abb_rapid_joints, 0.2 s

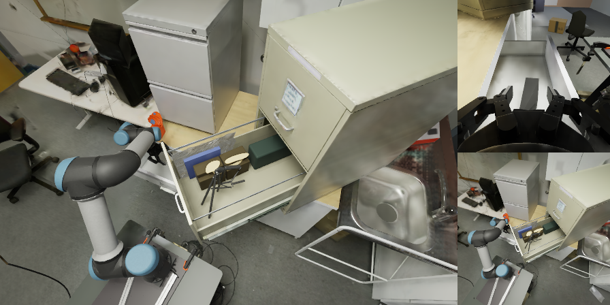R joints -149 -54 87 -84 -135 139, 488 249 24, -1 -84 -55, -100 1 0, 58. Camera 43 -382 1114, 49 25 -83, 44 -90 -1
MoveAbsJ [-148.6,-54.2,87.0,-83.9,-135.4,138.8], vmax, fine, tool0;
g_MoveTo 57.8;

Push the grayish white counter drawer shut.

MoveAbsJ [-148.6,-54.6,87.4,-84.5,-135.2,138.6], vmax, fine, tool0;
g_MoveTo 54.0;
